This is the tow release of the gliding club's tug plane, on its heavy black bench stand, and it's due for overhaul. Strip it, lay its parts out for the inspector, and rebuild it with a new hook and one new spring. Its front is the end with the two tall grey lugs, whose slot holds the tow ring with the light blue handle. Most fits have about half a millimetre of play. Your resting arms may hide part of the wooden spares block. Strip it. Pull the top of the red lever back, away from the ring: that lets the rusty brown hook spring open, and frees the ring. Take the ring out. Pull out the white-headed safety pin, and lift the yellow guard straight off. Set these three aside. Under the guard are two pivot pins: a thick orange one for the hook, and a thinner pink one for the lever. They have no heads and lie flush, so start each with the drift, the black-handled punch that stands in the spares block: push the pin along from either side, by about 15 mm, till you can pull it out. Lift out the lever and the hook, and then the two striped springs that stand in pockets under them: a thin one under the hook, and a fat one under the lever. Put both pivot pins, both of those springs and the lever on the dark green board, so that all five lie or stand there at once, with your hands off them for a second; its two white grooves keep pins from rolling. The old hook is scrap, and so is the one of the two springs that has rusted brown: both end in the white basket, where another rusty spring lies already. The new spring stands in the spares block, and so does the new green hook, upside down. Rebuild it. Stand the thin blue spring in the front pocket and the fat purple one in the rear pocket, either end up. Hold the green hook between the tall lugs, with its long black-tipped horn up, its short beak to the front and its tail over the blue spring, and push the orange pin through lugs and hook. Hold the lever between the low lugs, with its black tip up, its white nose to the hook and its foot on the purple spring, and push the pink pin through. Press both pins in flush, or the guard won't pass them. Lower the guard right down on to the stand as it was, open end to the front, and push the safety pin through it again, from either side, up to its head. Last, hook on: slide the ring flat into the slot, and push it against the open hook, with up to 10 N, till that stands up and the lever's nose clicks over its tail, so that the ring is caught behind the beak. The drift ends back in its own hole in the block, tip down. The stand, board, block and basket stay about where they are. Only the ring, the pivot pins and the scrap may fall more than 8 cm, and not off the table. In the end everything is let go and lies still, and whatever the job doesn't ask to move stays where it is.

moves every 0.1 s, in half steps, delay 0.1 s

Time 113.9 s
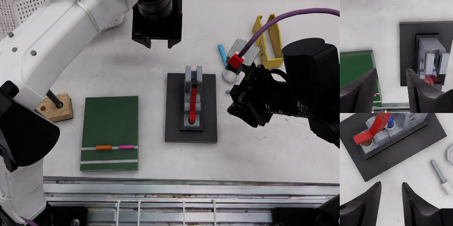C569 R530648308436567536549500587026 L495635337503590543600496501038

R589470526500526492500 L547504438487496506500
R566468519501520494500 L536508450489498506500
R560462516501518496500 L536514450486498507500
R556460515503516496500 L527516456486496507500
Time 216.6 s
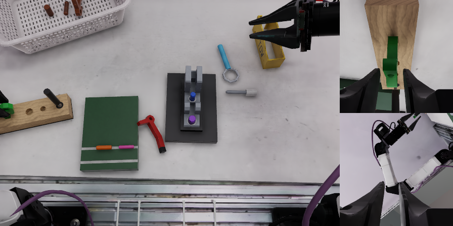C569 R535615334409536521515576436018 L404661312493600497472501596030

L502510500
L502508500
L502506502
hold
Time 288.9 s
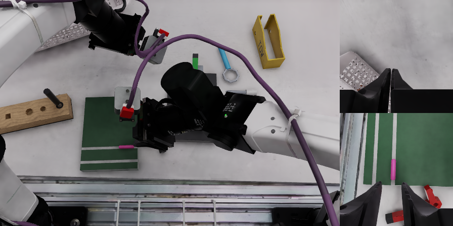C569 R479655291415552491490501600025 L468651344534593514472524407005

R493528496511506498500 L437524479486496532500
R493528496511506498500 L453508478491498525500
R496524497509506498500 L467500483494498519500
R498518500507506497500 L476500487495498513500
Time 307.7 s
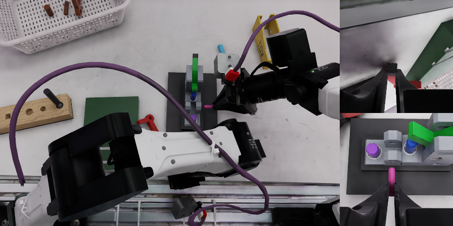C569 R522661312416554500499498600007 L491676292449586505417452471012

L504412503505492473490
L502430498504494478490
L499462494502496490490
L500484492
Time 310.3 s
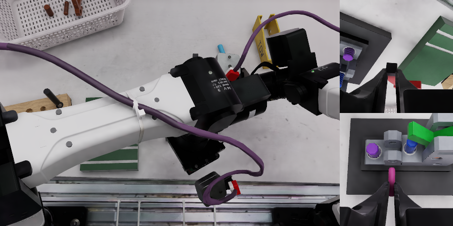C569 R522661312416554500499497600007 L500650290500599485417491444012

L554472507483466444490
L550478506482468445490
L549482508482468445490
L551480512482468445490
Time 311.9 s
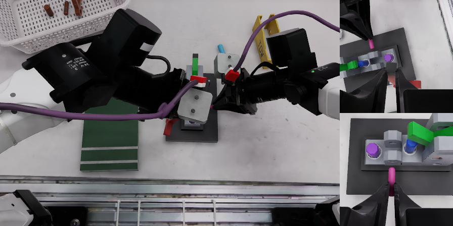C569 R522661312416554500499497600007 L507637299583556492480515403012

L531448551495474442490
L533460551500478451490
L533470547502482460490
L532474543507488467490
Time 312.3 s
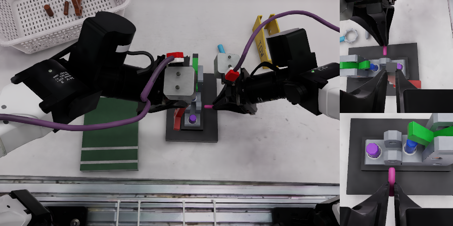C569 R522661312416554500499497600007 L508635305592539503498510401012

L529482538507492473490
L526490536508494479490
L522500533509496485490
L520510531506496489490
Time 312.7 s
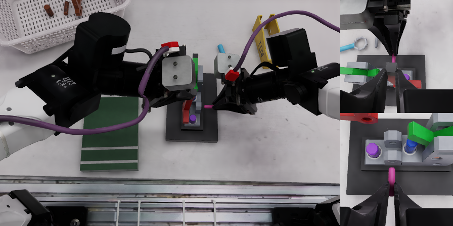C569 R522661312416554500499497600007 L510633308595531508505511401012

L518516530506496491490
L517514528508496491490
L513508525508498491490
L512504523507498493490
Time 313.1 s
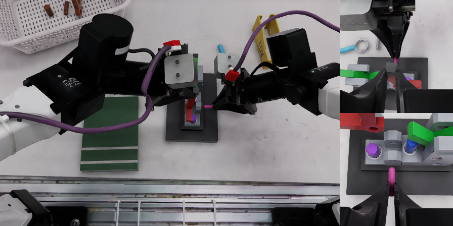C569 R522661312416554500499497600007 L512634309595530508505510401012

L512502523507498493490
L510504522507498493490
L510504522507498493490
L508502520507498493490
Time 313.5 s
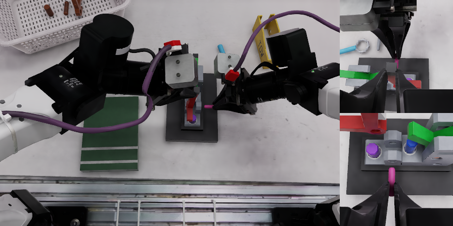C569 R522661312416554500499497600007 L512635310595529508506510401012

L507496516507498493490
L508488512507500493490
L507486507507500495490
L503492505
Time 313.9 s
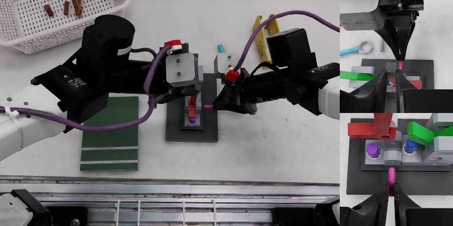C569 R522660312416554500499497600007 L513636312596527510507512401012

L502496502
hold
hold
hold
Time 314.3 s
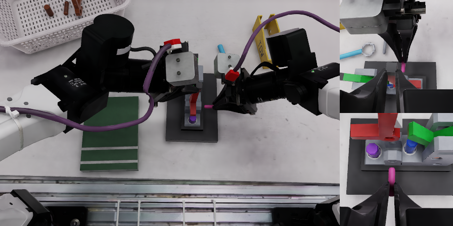C569 R522660312416554500499497600007 L513635312596526510507513401012

L498506500500502502490
L496512499497504504490
L496514499
L496514497
L499510494
L500510492
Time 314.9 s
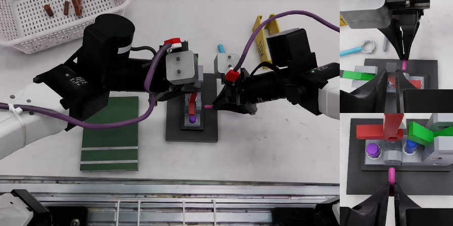C569 R522660312416554500499497600007 L513637313596527511507512401012

L500512492
L500514492
L500514492
L500514492
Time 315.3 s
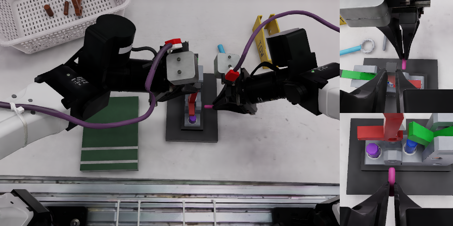C569 R522660312416554500499497600007 L513638313595528510507512401012

L500512492
L500510492
L504508491502506498490
L506506489502506498490
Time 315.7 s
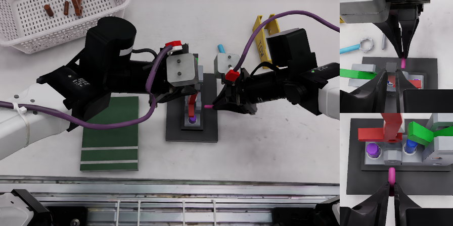C569 R522660312416554500499497600007 L513639313595528510507512401012

L509506487500506498490
L509506487500506500490
L508508489
L508508489
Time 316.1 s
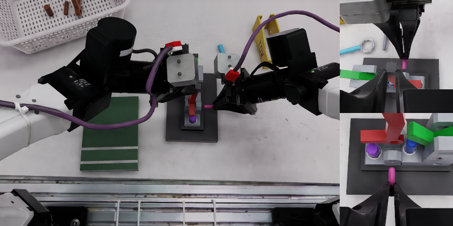C569 R522660312416554500499497600007 L513639313596527511507513401012

L509508487
L511508488
L511508488
L511508488
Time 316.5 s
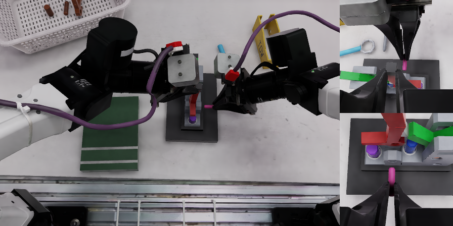C569 R522660312416554500499497600007 L514639313596527510507513401012

L511508488
L511508488
L504510491498504498490
L497510495497502493490
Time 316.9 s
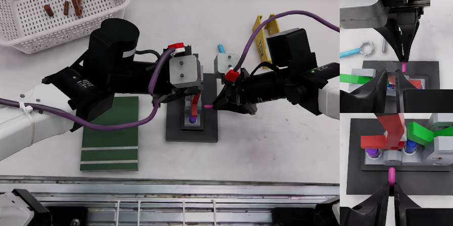C569 R522660312416554500499497600007 L514639313596527510506513401012

L495508497500502492490
L493506495498504487490
L491506494499504485490
L493506495498504487490
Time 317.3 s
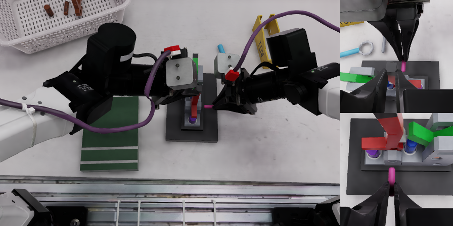C569 R522660312416554500499497600007 L514641313597524510507513401012

L495506493498504491490
L497506493497504495490
L500504492
L500504492
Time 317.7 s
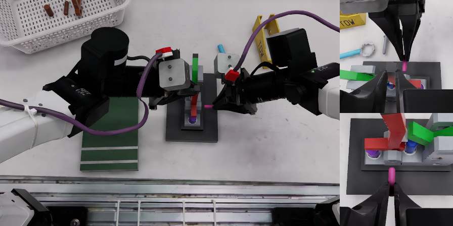C569 R522660312416554500499497600007 L513641314598520510507513401012

L500504490
L500504490
L500504490
L500502490
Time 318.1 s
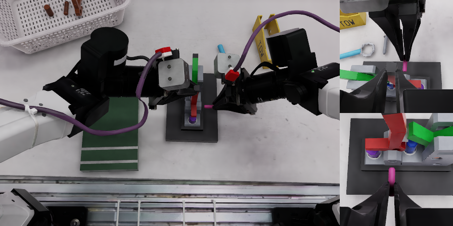C569 R522660312416554500499497600007 L513641314598519510507513401012

L500502492
L501502494
hold
hold
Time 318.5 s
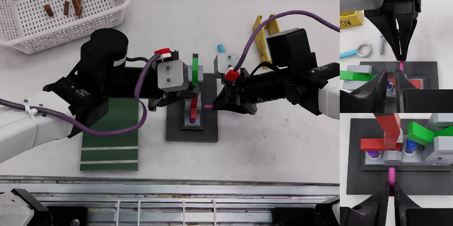C569 R522660312416554500499497600007 L513642313598519508506512401012

hold
R498500502 L500502500
R498500502500500502495 L500504502498504498490
L500506502
R498500502 L500508502
R496502501 L500506500
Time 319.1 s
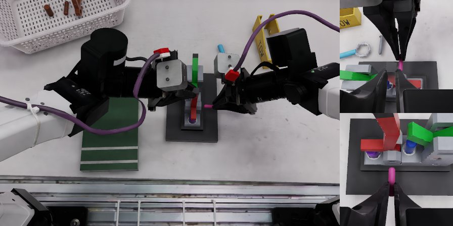C569 R522660312416554501499497600007 L513643313598519507505511401012

R496502499
R496502499 L502500500
R496504497 L502502500
R496504497
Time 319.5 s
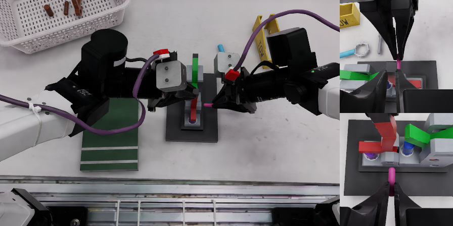C569 R522660313415553501499496600007 L513643313598518506504511401012

R497502495
R497502495 L500500500
R497500495 L500500500
R496500497 L500500500
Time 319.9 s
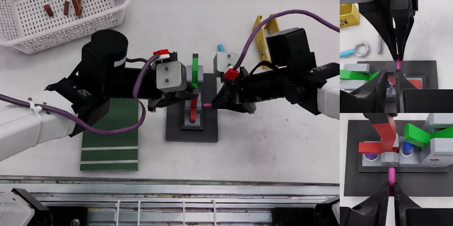C569 R522661313415553501499497600007 L513644313598518506504511401012

R496500497 L500502500
hold
hold
hold
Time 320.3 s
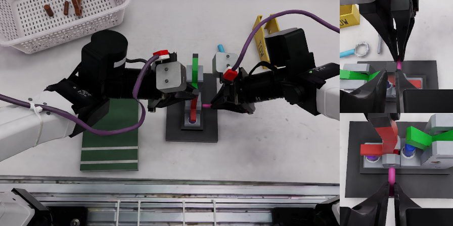C569 R521660312415553500499497600007 L513644313598518506504511401012

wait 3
L500500502
R500502500498500498495
hold
R498502500
hold
R500500500
hold
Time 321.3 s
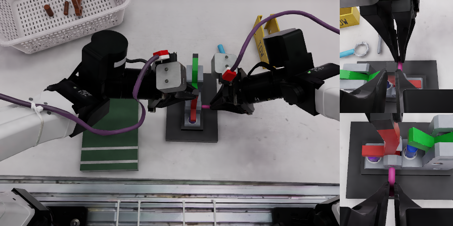C569 R521661312415553500498498600007 L513644313598518506504511401012

L499498504
R500500502
hold
hold
R498500502 L501498504
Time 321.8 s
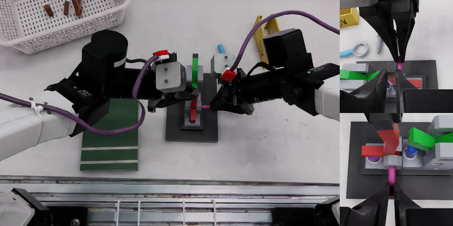C569 R521661312416553500499498600007 L513644312598518505504510401012

L501498504
L502498502
L502496502
R498500502 L500496502
